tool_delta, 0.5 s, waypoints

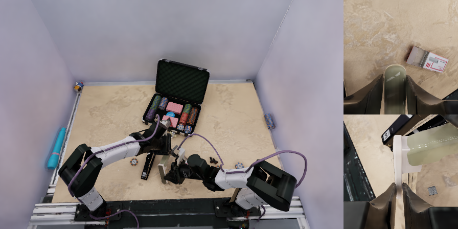R -18 938 281, -87 43 22, 44 50 75, 9. L -12 932 397, 47 82 33, 88 -41 -23, 28. Camera 1000, 0 83 55, 100 -1 0

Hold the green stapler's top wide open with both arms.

R513500490499500476491 L499510494500475500472
